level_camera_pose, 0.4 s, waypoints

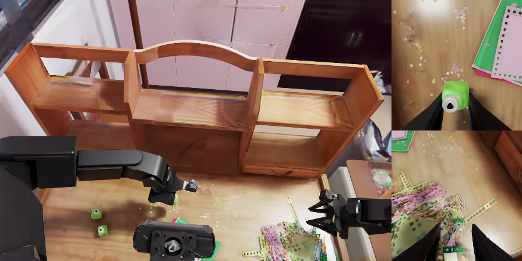R 357 761 293, -61 74 27, 41 1 91, 40. L -60 782 353, 22 97 -3, -15 1 -99, 29. Camera 859, 2 78 62, 100 -2 0
R589690323439574527541501591040 L485696338522597497485501401029

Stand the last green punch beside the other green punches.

R589690323438574527541501591042 L445697335520598501505500400018
